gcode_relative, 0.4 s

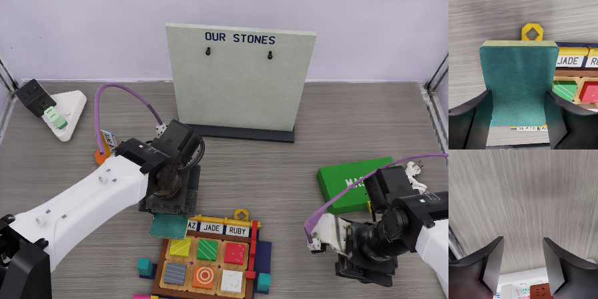R 218 -259 105, 4 27 -96, 99 -13 0, 47. L 337 102 89, 30 -4 -95, -10 -99 1, 55. Camera -11 2 861, 54 -1 -84, -1 -100 1

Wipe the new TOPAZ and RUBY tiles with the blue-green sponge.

T1 G91 G1 X0.0 Y0.0 Z0.0 A0.0 B0.0 C0.0 S47.7
T2 G91 G1 X6.0 Y45.4 Z0.9 A0.4 B-0.5 C0.1 S13.8
